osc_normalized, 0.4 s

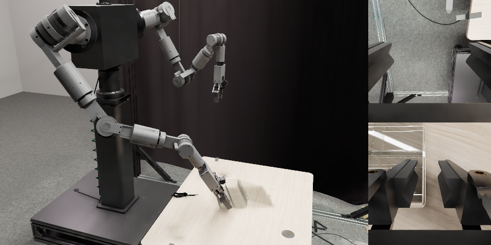R 585 -164 36, 49 23 -84, 43 -90 1, 23. L 367 462 296, -1 -1 -100, 0 -100 1, 74. Camera 849 -1408 860, -33 88 -34, 94 35 0

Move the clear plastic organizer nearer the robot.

[0.004, 0.005, 0.004, 0.013, 0.001, 0.002, 1.00, 0.000, 0.000, 0.000, 0.000, 0.000, 0.000, -1.00]
